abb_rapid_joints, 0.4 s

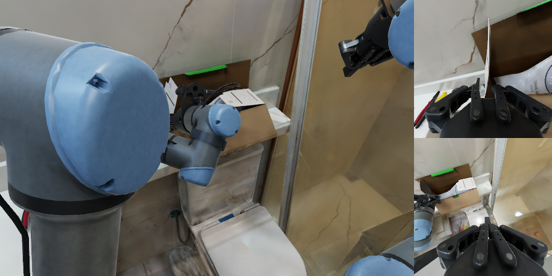R joints -72 -53 -113 -76 83 16, 371 -359 434, 49 2 -87, 0 -100 -3, 0. L joints -121 -115 -116 -2 141 -23, 559 58 185, 72 48 -50, 34 -88 -35, 30. Camera -123 -1 708, 74 -7 -67, -10 -100 0
T_ROB_R: MoveAbsJ [-72.4,-53.1,-112.7,-75.8,82.9,15.9], vmax, fine, tool0;
T_ROB_R: g_MoveTo 0.0;
T_ROB_L: MoveAbsJ [-121.0,-115.1,-115.9,-1.8,141.3,-23.2], vmax, fine, tool0;
T_ROB_L: g_MoveTo 30.4;

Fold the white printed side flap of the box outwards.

T_ROB_R: g_MoveTo 0.2;
T_ROB_L: MoveAbsJ [-125.1,-105.3,-117.4,-13.9,140.4,-20.6], vmax, fine, tool0;
T_ROB_L: g_MoveTo 30.0;
